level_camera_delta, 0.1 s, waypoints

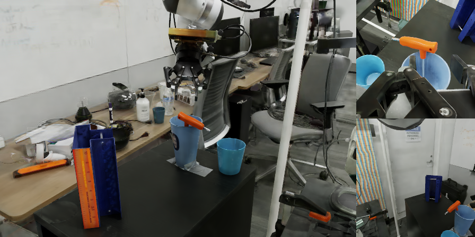R 22 274 868, -6 59 -80, -100 -3 5, 51. Camera 475, 0 36 93, 100 0 0

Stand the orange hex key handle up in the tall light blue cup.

R502442506496502499537
